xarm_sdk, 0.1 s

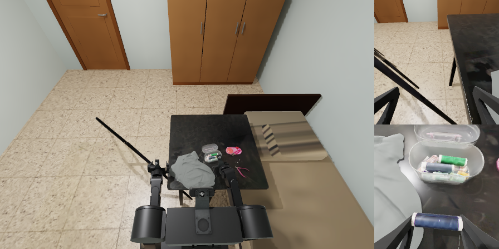R 402 -172 73, 60 18 -78, 32 -95 2, 59. L 441 241 70, 93 2 -38, 2 -100 -2, 99. Camera -98 65 1167, 63 -2 -78, -2 -100 1
right.set_servo_cartesian([402.4, -172.4, 73.4, 178.2, -39.1, 19.5])
right.set_gripper_position(501)
left.set_servo_cartesian([440.9, 241.3, 69.6, -176.4, -67.9, -2.4])
left.set_gripper_position(843)

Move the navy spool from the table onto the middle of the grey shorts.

right.set_servo_cartesian([409.5, -133.7, 80.1, 178.6, -38.2, 25.9])
right.set_gripper_position(409)
left.set_gripper_position(848)
